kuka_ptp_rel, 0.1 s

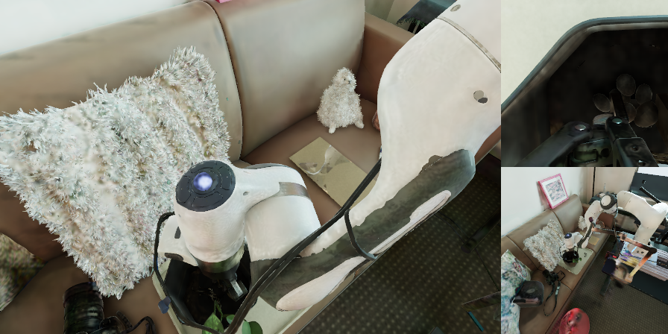R joints -13 82 39 -87 -74 139 -26, 553 264 93, 0 0 -100, -100 2 0, 26. Camera 381 338 697, 49 -39 -78, -60 -80 2

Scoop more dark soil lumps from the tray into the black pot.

GRIP(0.0)
